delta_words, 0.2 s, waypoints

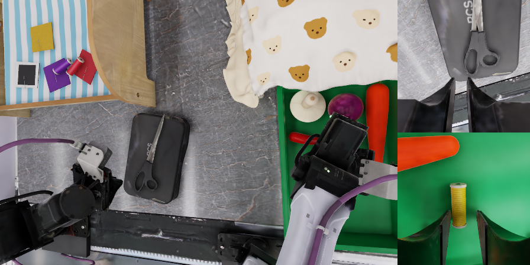R 133 649 -76, 52 85 -9, -13 -3 -99, 37. L -375 531 -119, 12 92 38, 94 2 -34, 14. Camera 675, -29 96 0, 96 29 0

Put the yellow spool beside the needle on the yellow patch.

R away 5 tipaway 1 tipright 1 open 1 L left 3 up 10 away 1 tipaway 0 close 1
